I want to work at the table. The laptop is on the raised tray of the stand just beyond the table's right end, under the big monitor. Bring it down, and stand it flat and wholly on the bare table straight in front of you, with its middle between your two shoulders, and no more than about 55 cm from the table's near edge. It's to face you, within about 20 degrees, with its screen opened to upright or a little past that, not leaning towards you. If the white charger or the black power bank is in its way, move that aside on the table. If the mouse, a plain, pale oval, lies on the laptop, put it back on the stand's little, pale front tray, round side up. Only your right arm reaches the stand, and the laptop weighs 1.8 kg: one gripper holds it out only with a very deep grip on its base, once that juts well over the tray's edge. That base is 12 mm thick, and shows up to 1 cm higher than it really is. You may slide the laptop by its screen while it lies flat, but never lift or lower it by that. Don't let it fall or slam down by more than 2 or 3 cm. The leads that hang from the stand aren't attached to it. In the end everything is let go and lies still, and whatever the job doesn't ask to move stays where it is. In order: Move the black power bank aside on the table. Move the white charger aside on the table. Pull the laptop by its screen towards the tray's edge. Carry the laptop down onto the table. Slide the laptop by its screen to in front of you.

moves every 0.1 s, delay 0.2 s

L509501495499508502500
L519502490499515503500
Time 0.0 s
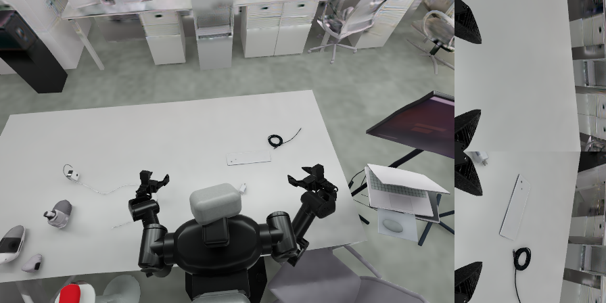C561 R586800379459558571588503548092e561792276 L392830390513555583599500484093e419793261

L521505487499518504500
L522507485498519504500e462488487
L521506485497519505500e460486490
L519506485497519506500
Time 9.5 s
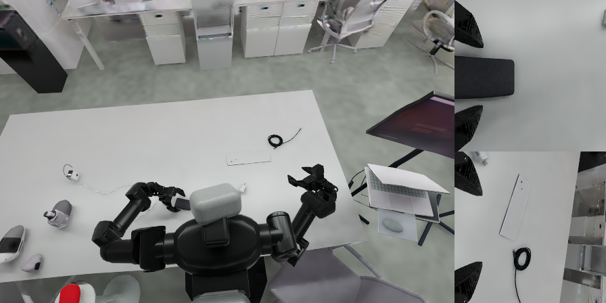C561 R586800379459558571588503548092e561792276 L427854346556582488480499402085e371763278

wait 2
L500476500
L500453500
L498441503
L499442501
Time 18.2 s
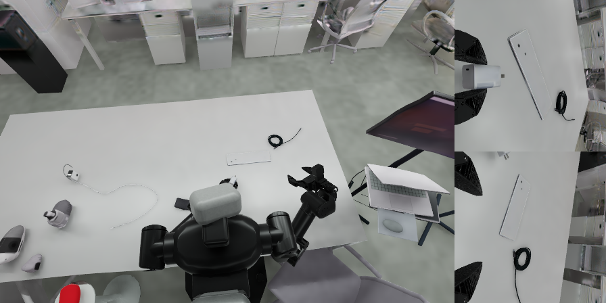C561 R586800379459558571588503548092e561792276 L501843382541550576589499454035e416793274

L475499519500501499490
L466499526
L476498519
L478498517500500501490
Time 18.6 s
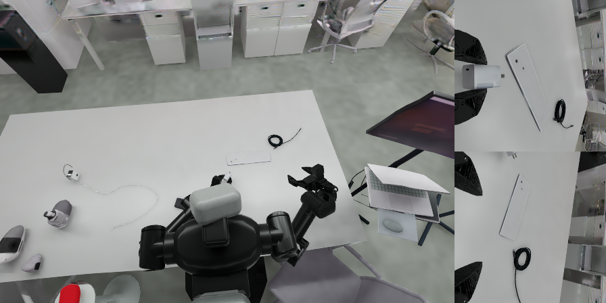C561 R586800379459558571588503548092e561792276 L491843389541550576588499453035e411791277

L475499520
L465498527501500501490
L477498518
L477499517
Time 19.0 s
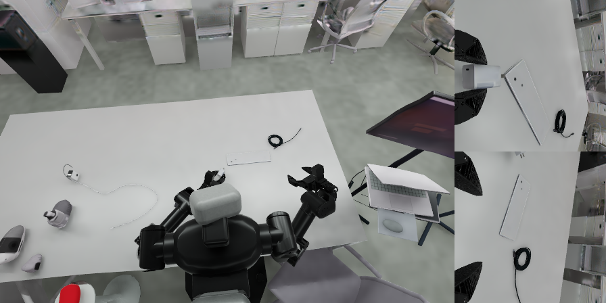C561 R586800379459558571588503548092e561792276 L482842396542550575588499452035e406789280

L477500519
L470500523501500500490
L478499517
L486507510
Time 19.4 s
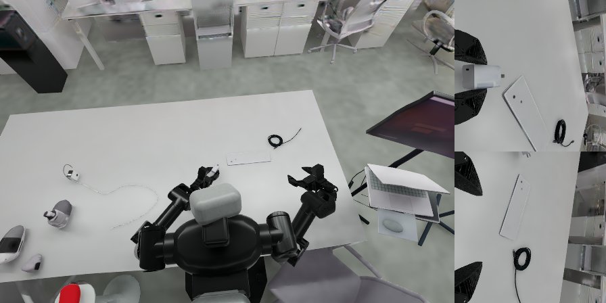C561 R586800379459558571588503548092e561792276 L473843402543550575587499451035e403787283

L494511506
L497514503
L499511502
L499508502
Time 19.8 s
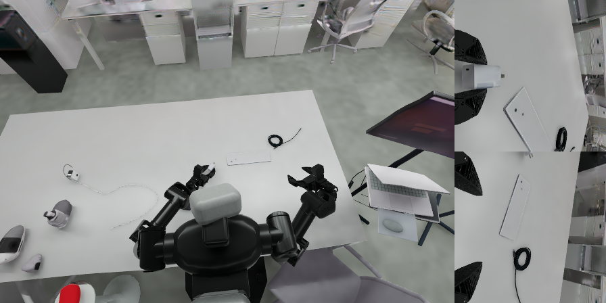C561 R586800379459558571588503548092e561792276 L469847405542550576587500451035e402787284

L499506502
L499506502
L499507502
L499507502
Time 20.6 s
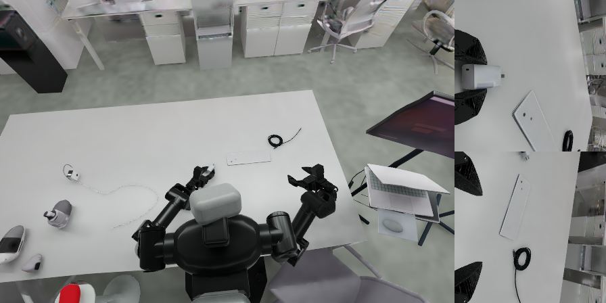C561 R586800379459558571588503548092e561792276 L467852405542550576587499451035e404787285

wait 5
L500500500500500500528
L500500500500500500528
L500500500500500500523
L500500500500500500509
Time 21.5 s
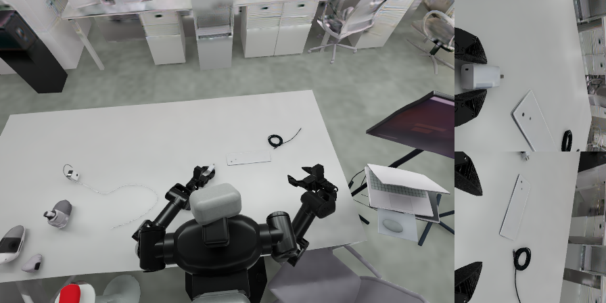C561 R586800379459558571588503548092e561792276 L468852406542549576587499451053e404787285

hold
hold
hold
hold
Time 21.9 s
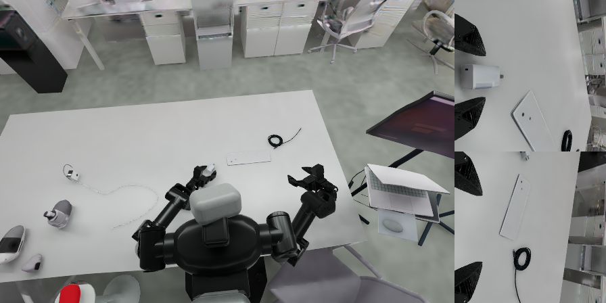C561 R586800379459558571588503548092e561792276 L468852406543549576587499451062e402787284

L496486494
L492472487
L488464485
L488464485
L489464485
L488464485
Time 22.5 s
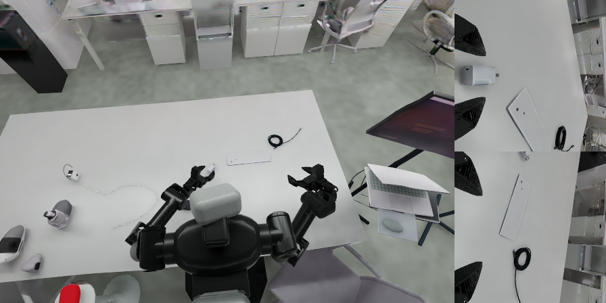C561 R586800379459558571588503548092e561792276 L465839400543550576587499451062e396785280

L492479491
L496493498e499500495
L499501499e503502497
hold
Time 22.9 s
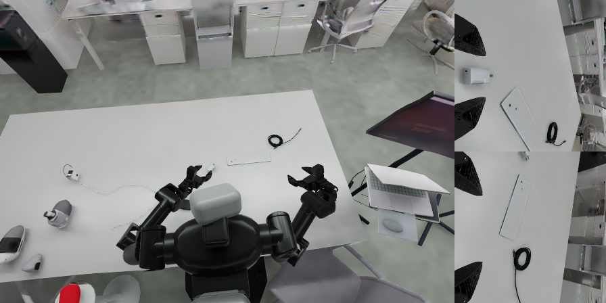C561 R586800379459558571588503548092e561792276 L462831396543549576587500451062e391782276

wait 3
R501500501e500500500
R503500504501501499500e500500500
R506499508503502498500e500500500
R508498511504503498500e500500500
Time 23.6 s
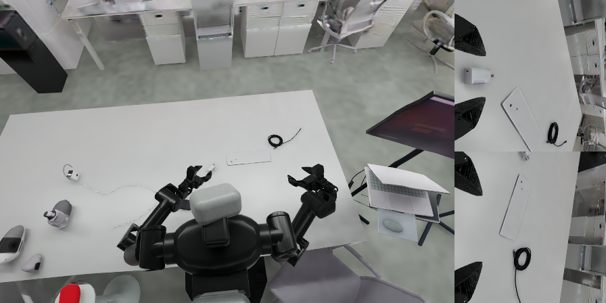C561 R587800379460557572588503547092e561792276 L462830396543549576587500451062e391783276

R510498513505504498500e501500500
R513497517506505498500e501500500
R517496519507506497500e501500501
R519493521508507497500e501500501
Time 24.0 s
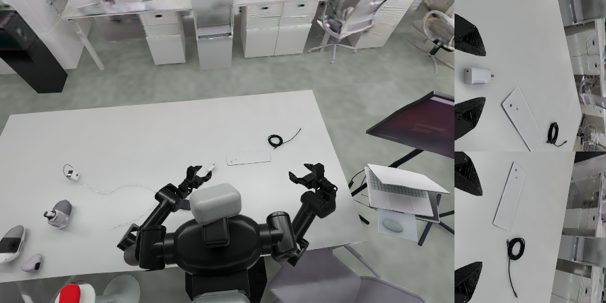C561 R591799385466553578591496542092e562792276 L462830396543549576587500451062e391783276

R521489522510509497500e501500501
R524487523511510497500e501500500
R526486522511511499500e502500501
R529484521511513500500e502500501
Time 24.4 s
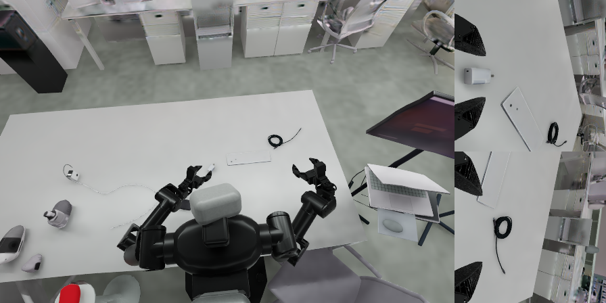C561 R599794395479541589595487529092e562792276 L462830396543549576587500451062e391783276

R533480519512514499500e502500501
R534479517513515500500e502500501
R537479513513517502500e502500501
R540479508513518503500e502500501
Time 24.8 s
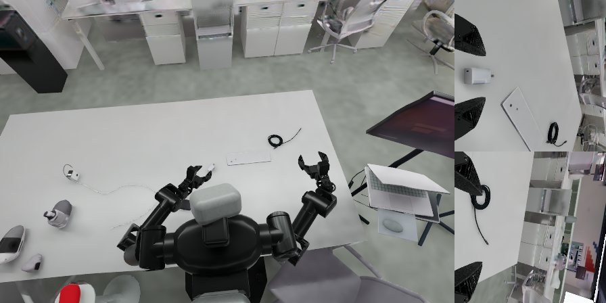C561 R613786404499524597599484505092e563792276 L462830396543549576587500451062e391783276

R542479503513518504500e502500501
R544482498513519506500e502500501
R546485492512520507500e502500501
R546490487511521508500e502500501
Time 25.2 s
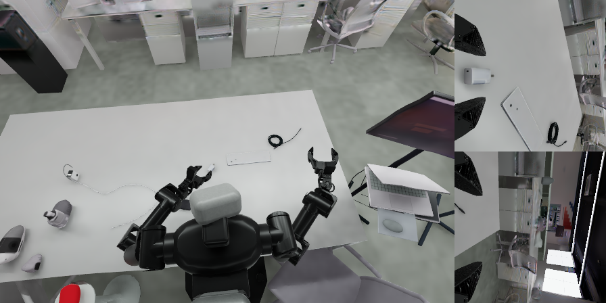C561 R631776406525506597597493475092e563792277 L462830396543549576587500451062e391783276

R547493482510521509500e502500501
R544499478509520510500e502500502
R543503474509521511500e502500501
R540509471508521511500e502500501
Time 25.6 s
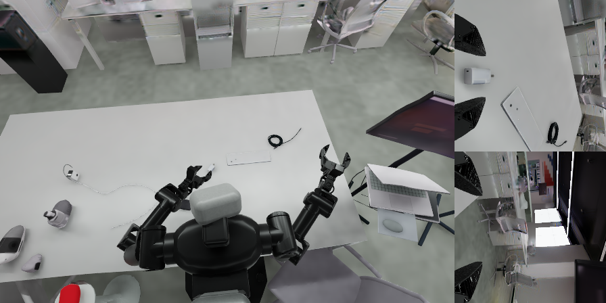C561 R650773400554497584584512447092e564791277 L462830396543549576587500451062e391783276

R535513471507519512500e502500501
R531517470506518512500e502500501
R528518470505517511500e501500501
R523521471504515511500e501500501
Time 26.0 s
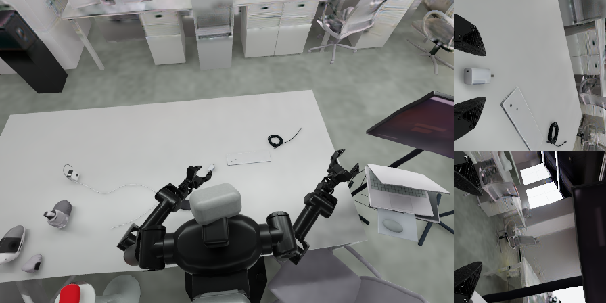C561 R666778387577501564561531427092e564791277 L462830396543549576587500451062e391783276

R518521473503514511500e501500501
R515519475502512510500e501500501
R511516480502510508500e501500501
R509514483502509506500e501500501
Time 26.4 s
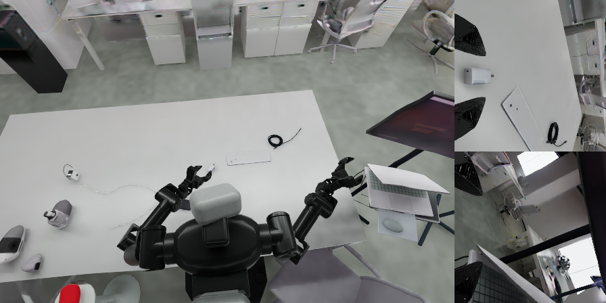C561 R675787376587513548539542418092e564791277 L462830396543549576587500451062e391783276

R505511489501506505500e501500500
R502507494500503503500e501500500
R501501498e500500500
hold
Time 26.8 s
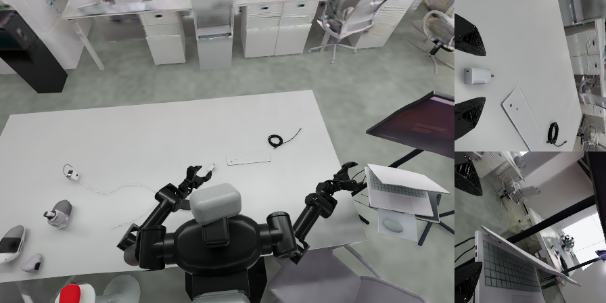C561 R678791371590518539528546416092e565791278 L462830396543549576587500451062e391783276

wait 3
R506501500504504502495
R512503500509507504495
R510504501508506504495e508498510
R510505501508507505492e512496508
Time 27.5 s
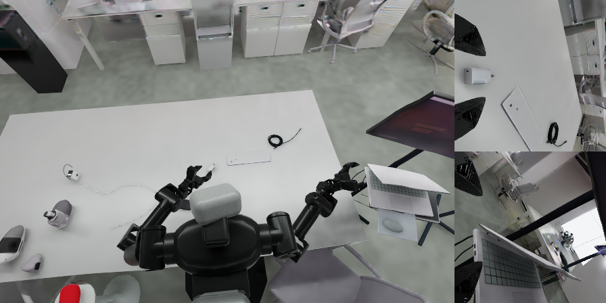C561 R680791371592518536522552417090e565791281 L462830396543549576587500451062e391783276

R512503502508508504494
R509503503507506504500
R510503503507506504493
R514503500509508504494e510495516
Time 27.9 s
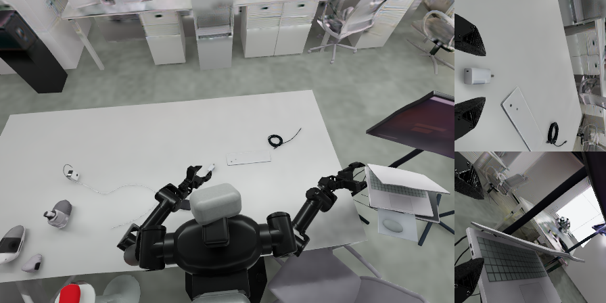C561 R684793371593521529510561422082e568790287 L462830396543549576587500451062e391783276

R510503501508506504500e512494510
R509502503506506503493
R512503502508507504494
R511502502508506504495
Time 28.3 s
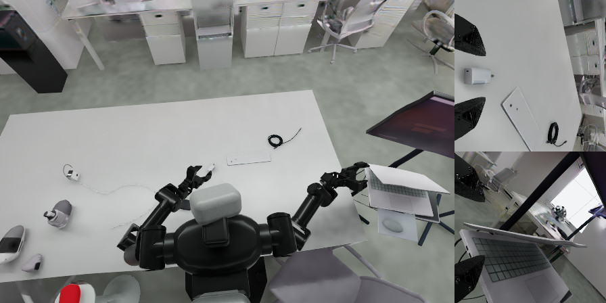C561 R689794371595524521498570428076e570788293 L462830396543549576587500451062e391783276

R513500499505504502488
R514500499502502501490e514494503
R515500497502502501492e516493500
R514501498501502501500
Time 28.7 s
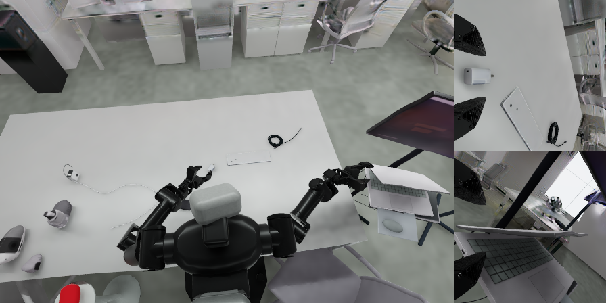C561 R694795371595527517491575435065e571786299 L462830396543549576587500451062e391783276

R512502498501502501500
R509499499
R509499498501500500487
R509500498501500500487
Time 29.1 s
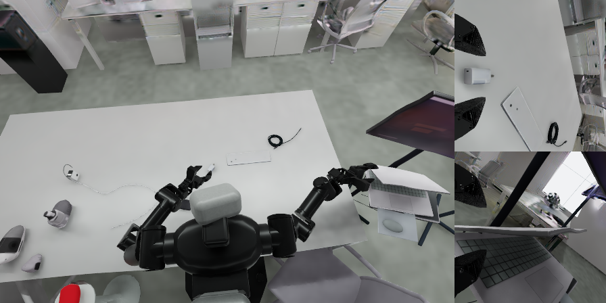C561 R699795370595527515488576436062e576784301 L462830396543549576587500451062e391783276

R509500497500500500490
R508500498
R508500498
R507500499
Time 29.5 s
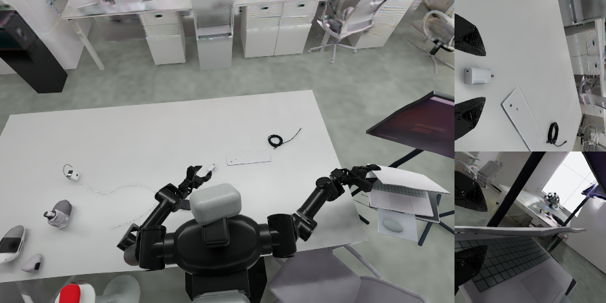C561 R702795370595527516489576436050e577783301 L462830396543549576587500451062e391783276

R506500499
R506500499
R505500499
R505500499
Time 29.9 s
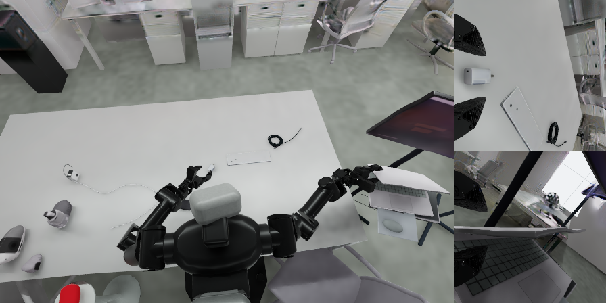C561 R705795369595527516489576436050e579782302 L462830396543549576587500451062e391783276

R505500499
R505500499
R505500500
R505500499
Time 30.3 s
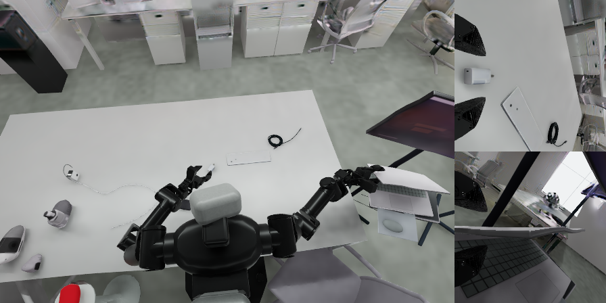C561 R707795369595527516489576436050e580781302 L462830396543549576587500451062e391783276

R504500499
R505500499
R505499499
R504499499
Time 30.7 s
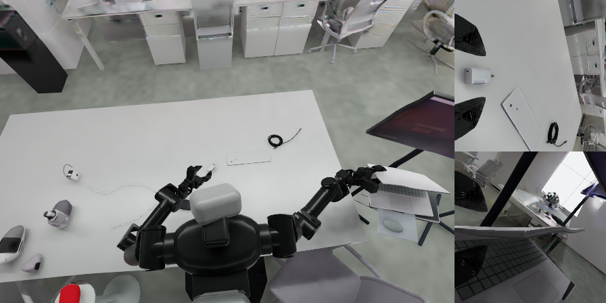C561 R709795369595527516489576436050e581780303 L462830396543549576587500451062e391783276

R502500500501500500460
R501501500501500500460
R501500500500500500460
R500500500500500500477
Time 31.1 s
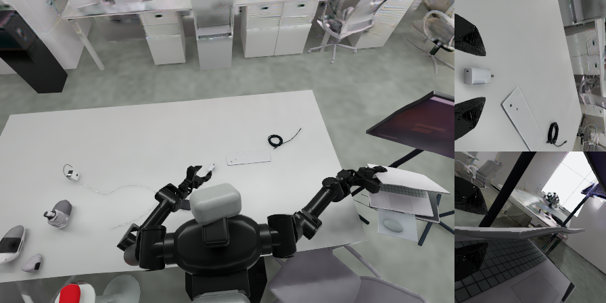C561 R710795368595527516489576436023e582780303 L462830396543549576587500451062e391783276

R500500500500500500491
hold
hold
R500498501
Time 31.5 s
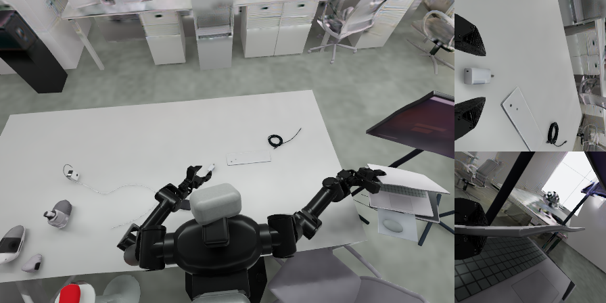C561 R710795368595528516488576436004e582779303 L462830396543549576587500451062e391783276

R500498501
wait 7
R501496504496500500496
R502493507492500501496
R502490510490500502496
R502490510490500502496
R502491510490499501497
R502491511490499501497
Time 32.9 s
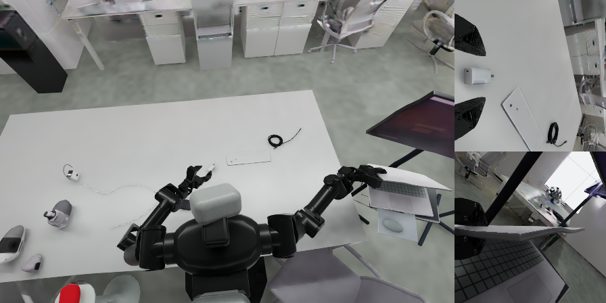C561 R710793370594532511486567427004e585776305 L462830396543549576587500451062e391783276

R503492511490499502496
R503492511491500502496
R502493510492500501496
R502494509492500501496
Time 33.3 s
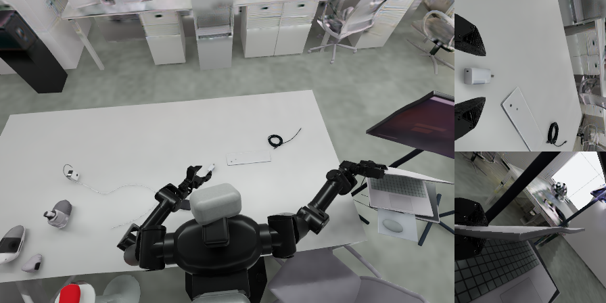C561 R711791374593536506484555418004e589772308 L462830396543549576587500451062e391783276

R502495508494499501496
R501496508495499501496
R501496507495500501496
R501496507495500501496
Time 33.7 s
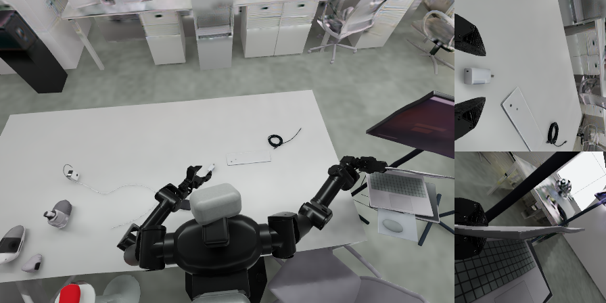C561 R711789376593538503484547413004e591768311 L462830396543549576587500451062e391783276

R501496506496500501496
R501497506496500501496
R501497506496500500496
R501497506496499500497
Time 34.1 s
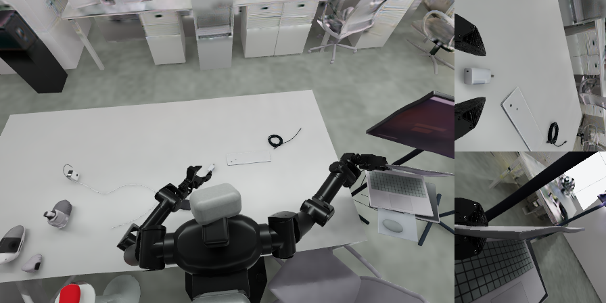C561 R712788379592539500483539410004e593764314 L462830396543549576587500451062e391783276

R501497506496499501497
R501497506496500501496
R501498506497500501496
R501498505497500501496
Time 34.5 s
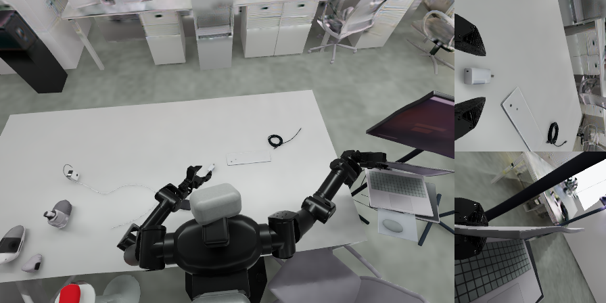C561 R712788380592540498483534408004e594761317 L462830396543549576587500451062e391783276

R501498505496500501496
R501498506496500501496
R501498505497500501496
R501498503
